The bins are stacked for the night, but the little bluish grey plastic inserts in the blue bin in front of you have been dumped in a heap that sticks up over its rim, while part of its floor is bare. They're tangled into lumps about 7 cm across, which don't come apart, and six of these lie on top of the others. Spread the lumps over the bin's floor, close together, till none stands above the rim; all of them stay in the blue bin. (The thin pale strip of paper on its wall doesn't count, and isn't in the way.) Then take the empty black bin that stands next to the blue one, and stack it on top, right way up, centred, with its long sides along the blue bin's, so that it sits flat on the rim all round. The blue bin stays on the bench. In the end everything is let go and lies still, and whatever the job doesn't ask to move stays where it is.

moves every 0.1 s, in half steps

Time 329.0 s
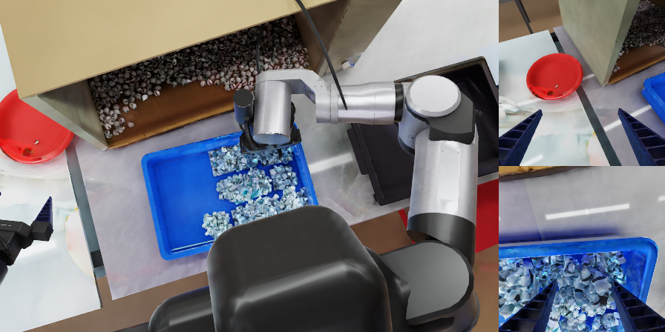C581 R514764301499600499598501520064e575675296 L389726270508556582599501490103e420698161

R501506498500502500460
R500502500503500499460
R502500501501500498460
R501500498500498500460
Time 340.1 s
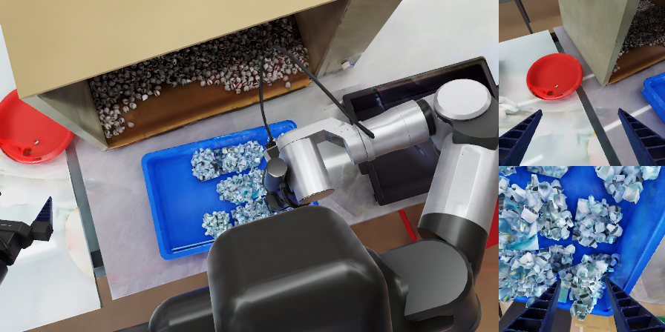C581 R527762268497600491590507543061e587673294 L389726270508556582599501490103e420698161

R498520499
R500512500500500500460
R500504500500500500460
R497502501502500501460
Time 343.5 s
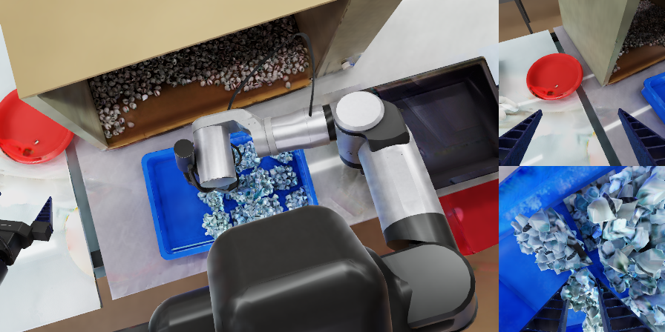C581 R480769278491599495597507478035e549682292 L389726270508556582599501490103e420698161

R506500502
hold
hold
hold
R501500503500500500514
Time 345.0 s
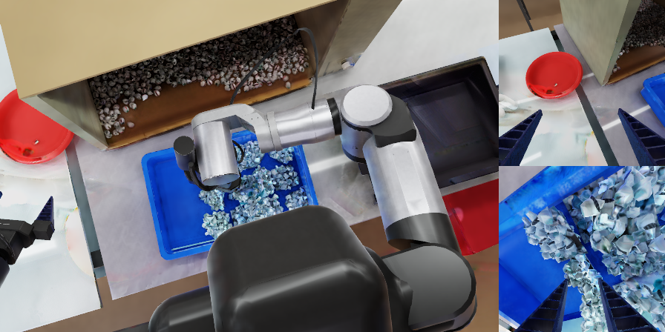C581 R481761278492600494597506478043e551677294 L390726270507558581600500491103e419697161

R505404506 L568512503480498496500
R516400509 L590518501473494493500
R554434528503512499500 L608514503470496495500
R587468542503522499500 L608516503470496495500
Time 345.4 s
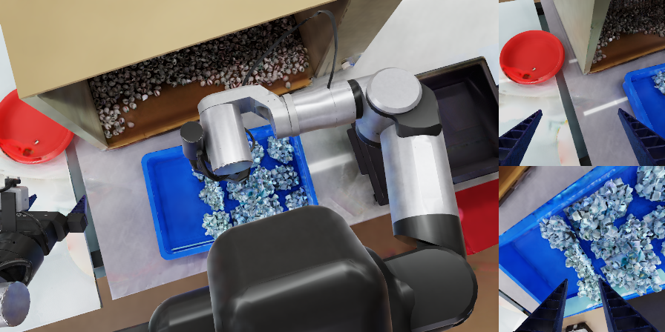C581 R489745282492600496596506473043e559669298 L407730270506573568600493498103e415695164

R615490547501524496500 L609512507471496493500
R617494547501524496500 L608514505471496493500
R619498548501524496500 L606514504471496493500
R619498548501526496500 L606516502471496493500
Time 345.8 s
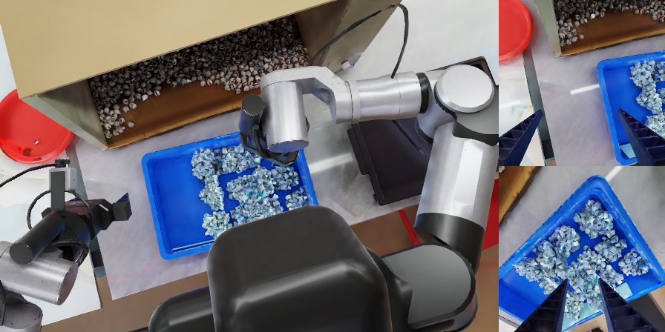C581 R514744293495600498590504456043e583665296 L429734270508586550599487507103e407694180

R617496549501526496500 L602514501474494496500
R617496549501524496500e599480460 L603514499477494499500e478496623
R618498552501524496500e590480455 L606516498479492500493e493496630
R619500554501526496500 L602516495479492502493
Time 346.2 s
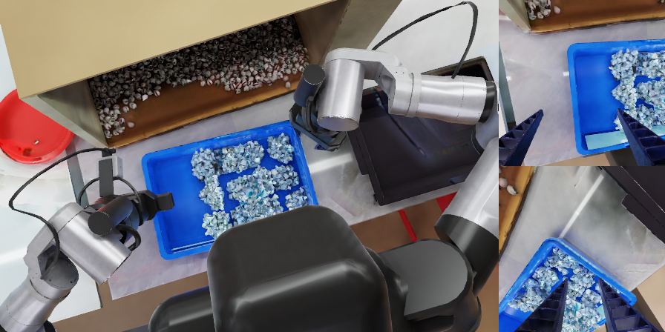C581 R539744303498600500581502441043e602660289 L449737269506594535598487518099e404695205

R617504560501528496500 L605516493479492500492
R616506564501530496500 L602518495479490500500
R613510567501532498500 L599520491479490502494e531458629
R612512571500534500500 L597518493480490502500e548464622
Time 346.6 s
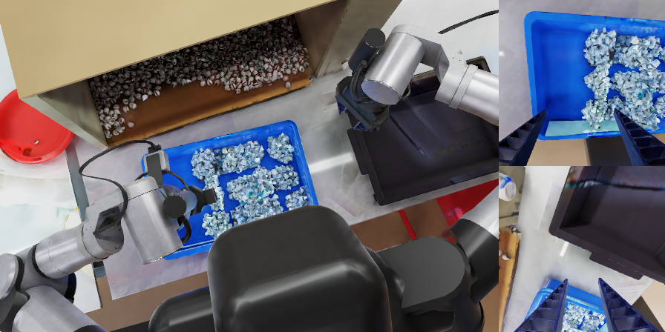C581 R562745316499600500567501425043e613655281 L471741267504598520595490529091e413693230

R613516575500534500504 L597518493480490502494
R611518579500534500500 L599520491479490502495
R609520579500534500505 L597520491477488501494e583494575
R607522580501536498500 L595520492479488502500e585492563
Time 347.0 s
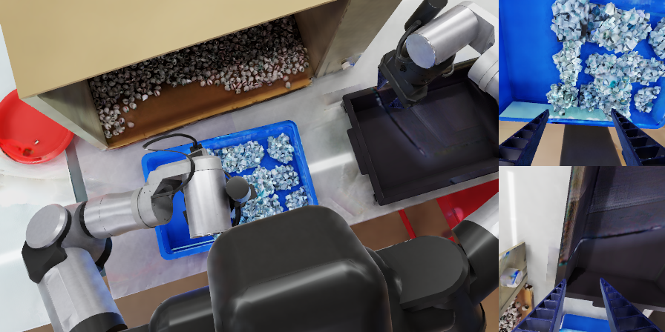C581 R585749332499600500548500412048e614656279 L492745265503600505592495539083e429692248

R602522576500534500500 L594520494480488502494
R599518573500532500500 L595520492479486500495
R575512555502526501500 L569514493484490499500e559484531
R547506538502518501500 L547510496489492501500e535472528
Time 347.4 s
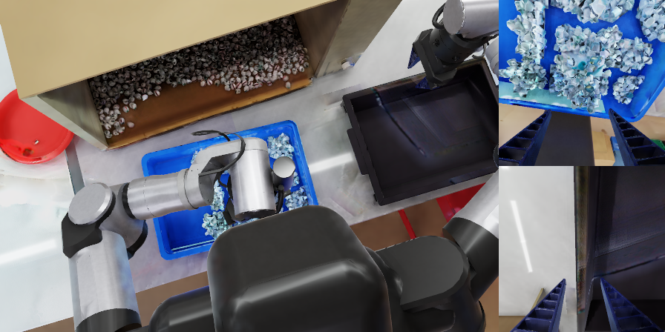C581 R602753344500600500530500405048e609662284 L509748263504600492589500546078e443691255

R519502519500508500500 L518506504
R504498508 L506502500
hold
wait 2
L500514500
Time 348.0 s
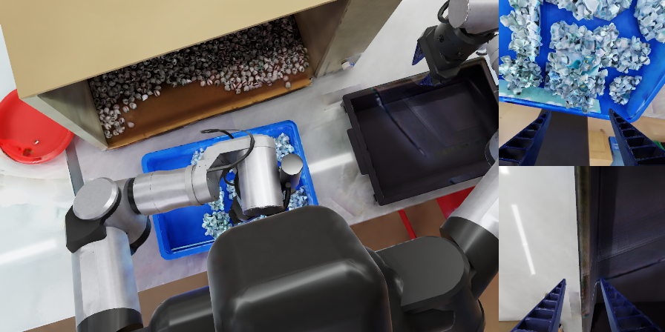C581 R603753346500600500528500404048e607663285 L510749264503600492588501547078e445689257

L500528500500502500500
L498548499e491494501
L499560497498502499500e491490503
L493552502
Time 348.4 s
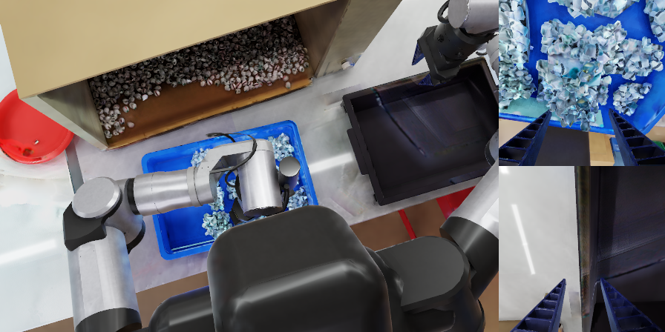C581 R603753345499600500528500404048e607663285 L510758263504600491589501546078e444689257

L497540501
L500530500500500500494
L501526498500502500494e501492504
L500514500500502500460e500488506
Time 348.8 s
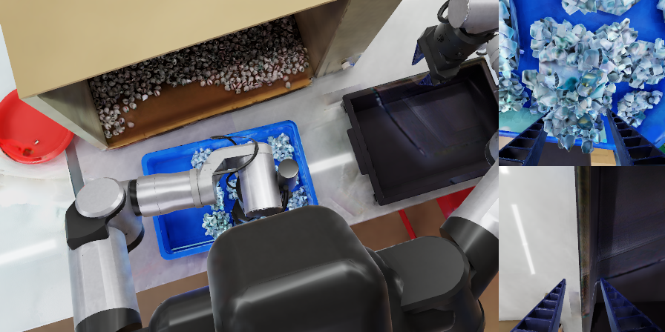C581 R603753346499600500528500404048e607663285 L510764263503600491589501545066e444689256

L495504503501500503460
L497500501500500500460
L498500499500500500460
L500500500500500500460
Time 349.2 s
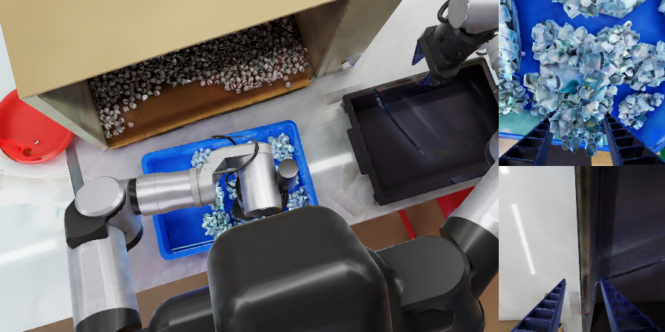C581 R603753346499600500528500404048e607663285 L510764263503600491589501545059e444688257

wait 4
L500482500
L500464500
L494438500
L485422500
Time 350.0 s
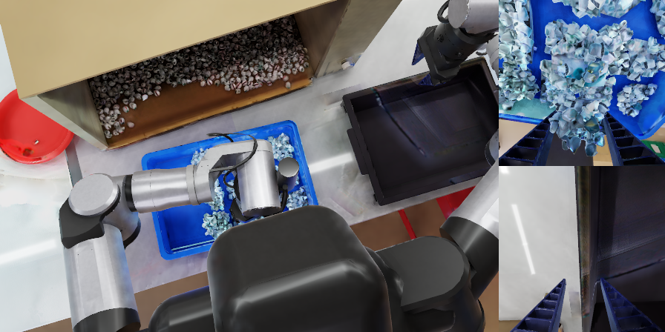C581 R603753346499600500528500404048e607663285 L509756263503599490589502545059e441685258

L449446490503508499490e444452503
L414478481503514497490e411458484
L384498470502518501490
L380500462501518498490
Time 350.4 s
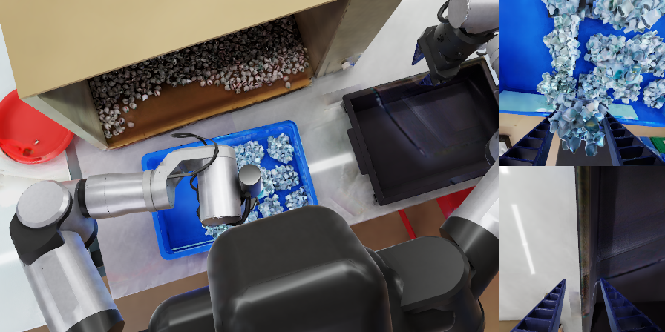C581 R603753346499600500528500404048e607663285 L490751259503600492593500536059e425677253

L378502462499518497490
L377502463499518497490
L407518471501512498490
L434534477501508498490
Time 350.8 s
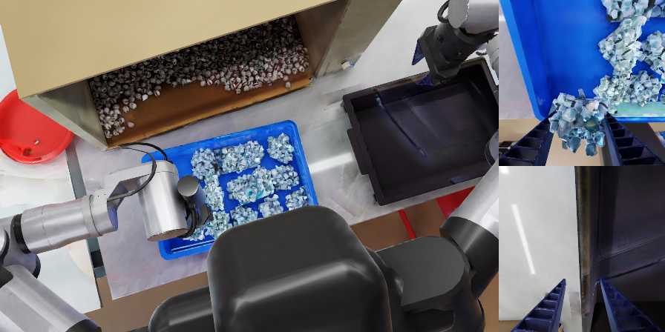C581 R603753346499600500528500404048e607663285 L468753253503600492597499525059e407673239

L469554484
L490568493
L506560494e513548492
L510546495e514542494
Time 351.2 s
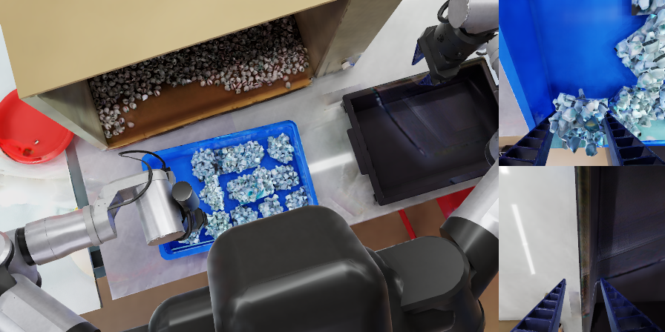C581 R603753346499600500528500404048e607663285 L466765252503600492597499524059e406679234

L515534498
L513530498
L507518498
L503506497
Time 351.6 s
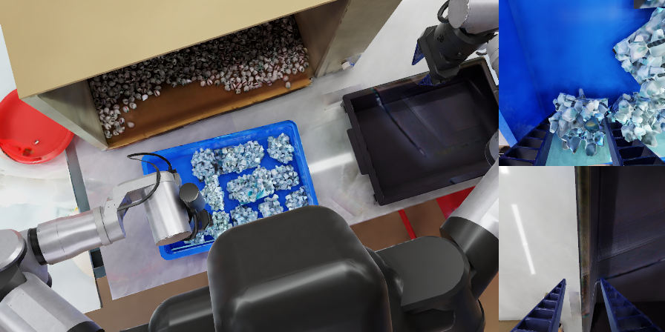C581 R603753346499600500528500404048e607663285 L468770252503600492597499524059e408683234

hold
hold
hold
L502500501500500500514
L500500500500500500506
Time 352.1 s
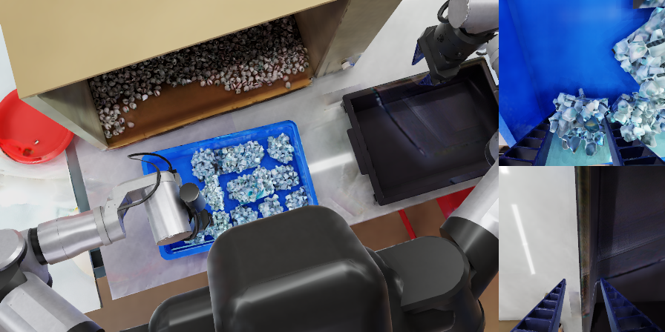C581 R603753346499600500528500404048e607663285 L468770252503600492597499524063e408683235

hold
hold
hold
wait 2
L498484499
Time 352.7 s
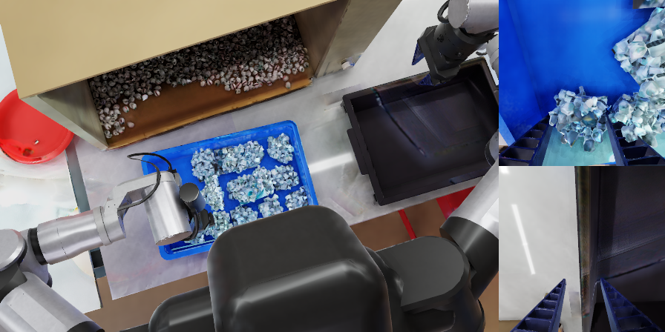C581 R603753346499600500528500404048e607663285 L468769252503600492597499524065e408682235

L496468499
L497438501
L499418504
L512414514
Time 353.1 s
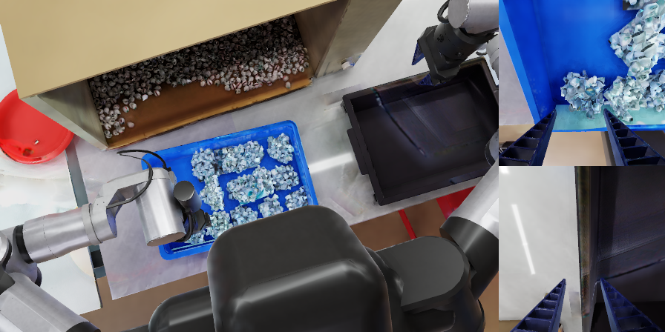C581 R603753346499600500528500404048e607663285 L467757251503600491597500525065e407677237

L524420522502498501500
L559452546504496499505
L586482565506494500505
L599496573506492500508
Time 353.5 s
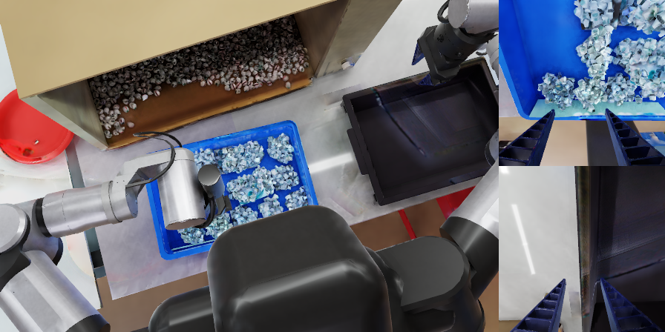C581 R603753346499600500528500404048e607663285 L480749261503600493596499528070e417676247

L600500576506492502506
L597502572504492501507
L593502569504492501505
L565502552504494501500
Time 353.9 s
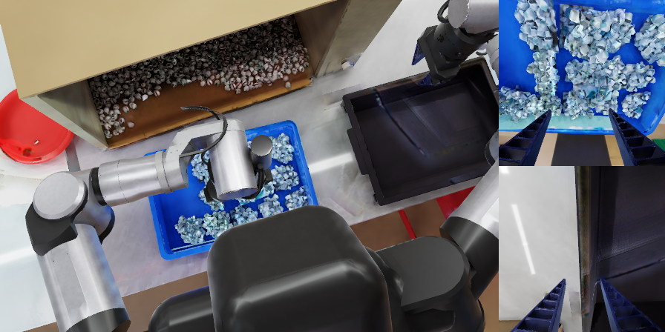C581 R603753346499600500528500404048e607663285 L499749274503600497594499533078e435677259

L542500534
L518500516e519486512
L506500506e505486506
hold
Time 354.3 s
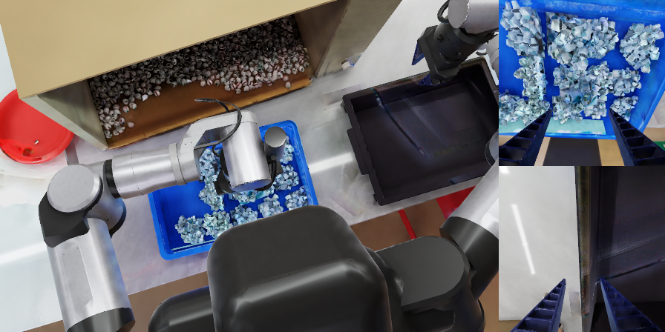C581 R603753346499600500528500404048e607663285 L503749277502600497594499534078e440676261

hold
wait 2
L502512501
L500526500
L499546497
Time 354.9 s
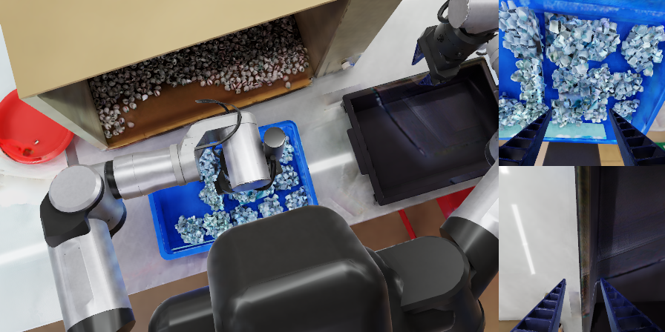C581 R603753346499600500528500404048e607663285 L503753278502600498594498534078e440677261

L499556496
L499550496
L499538496
L501528498
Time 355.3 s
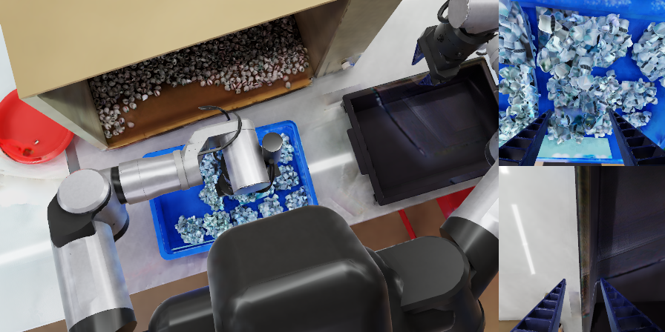C581 R603753346499600500528500404048e607663285 L503762277502600497594499534078e440681259

L501524498
L503514499500500500460
L501506498500498500460
L503500499500500500460
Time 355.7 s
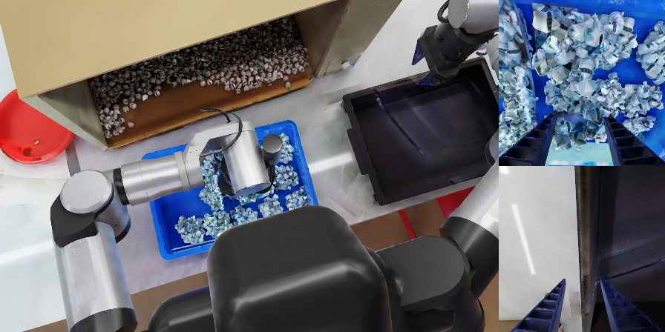C581 R603753346499600500528500404048e607663285 L503764277502600497594499534060e441682259

L501500498500500500460
L501500498500500500460
L501500498500500500460
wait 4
L500484500
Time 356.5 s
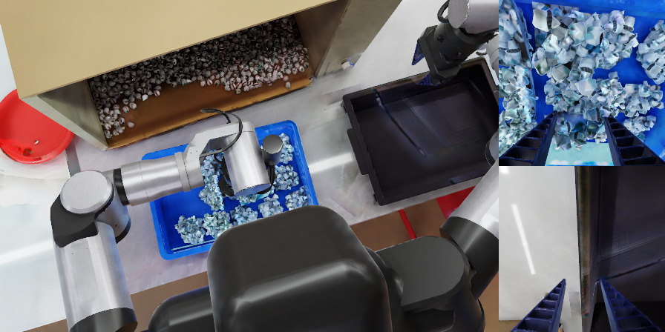C581 R603753346499600500528500404048e607663285 L503763277502600497594499534060e440682259

L500466500
L495440503
L489424501
L453448496501504498490
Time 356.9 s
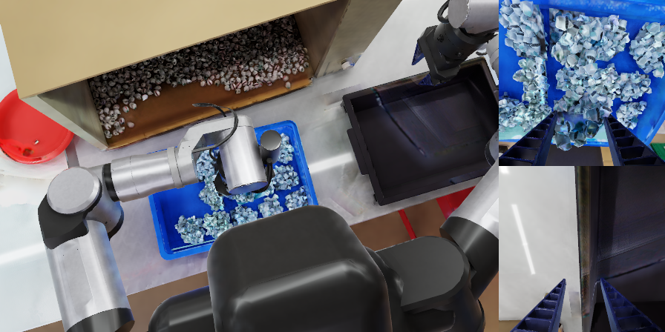C581 R603753346499600500528500404048e607663285 L500752276502600497594499534060e436677259

L419476489501508498490
L390496478499508502490
L384500474500510500490
L383502473500508500490
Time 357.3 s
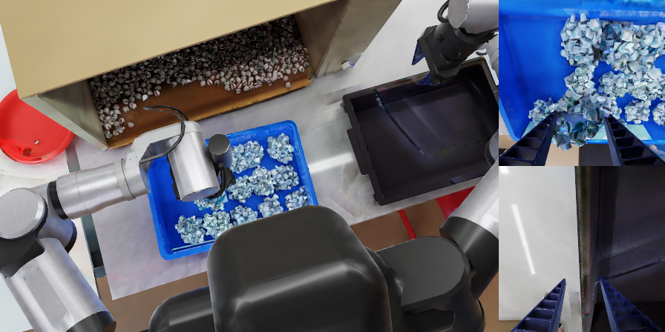C581 R603753346499600500528500404048e607663285 L477751273501600497596500528060e419673250

L384502476500508500490
L416520482498506499490
L443538486
L473556492e491534474
